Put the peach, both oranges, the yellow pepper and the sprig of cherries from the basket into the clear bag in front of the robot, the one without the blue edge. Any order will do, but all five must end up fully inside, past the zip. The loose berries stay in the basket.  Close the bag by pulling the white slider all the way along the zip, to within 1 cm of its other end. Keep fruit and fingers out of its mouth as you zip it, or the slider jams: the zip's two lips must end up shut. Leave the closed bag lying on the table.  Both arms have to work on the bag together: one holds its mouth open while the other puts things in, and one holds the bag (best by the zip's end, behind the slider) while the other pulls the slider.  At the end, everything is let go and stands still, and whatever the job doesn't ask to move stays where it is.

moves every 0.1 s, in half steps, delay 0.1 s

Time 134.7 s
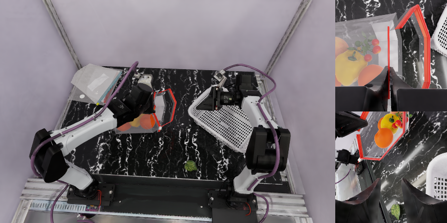C555 R532685392408530526540570559033 L482686395527557578596483479001

R504474485494498510500 L500508500
R504474485494498510500 L501508498
R503476487496498507500 L501508498
R502480489497498505500 L501508498
R500486492 L502508500
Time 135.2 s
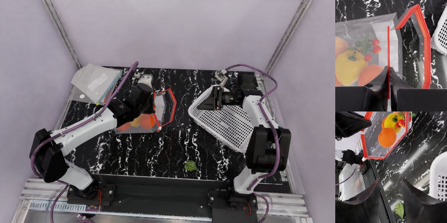C555 R533683391407528525537573557033 L482686395527557578596484479001

R499492494 L502508500
R501498496 L501506498
R500498500 L502506500
L502506500
L502506500
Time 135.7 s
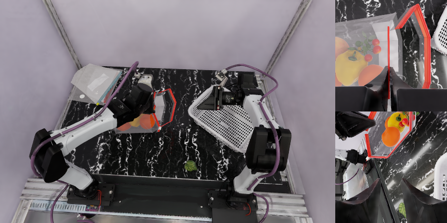C555 R533682390407527524536574556033 L482686395527557578596484479001

L502506500
L502506500
L502506500
hold
hold
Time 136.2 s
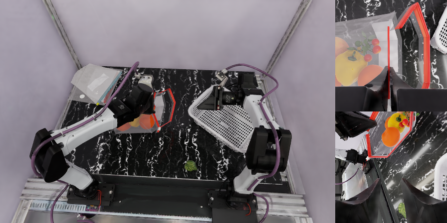C555 R533681390407527524536574557033 L482687395527558577596484479001

hold
hold
hold
hold
hold
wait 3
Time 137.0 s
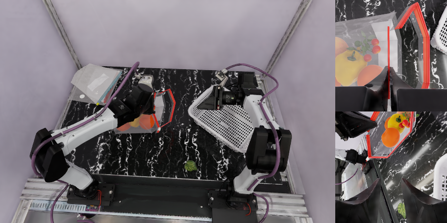C555 R533681390407527524536573558033 L482687395527558577596484478001

L500508502501498504499
L503518503502498510499
L506540507506498523499
L507560511509498537499
L507572513512498549499
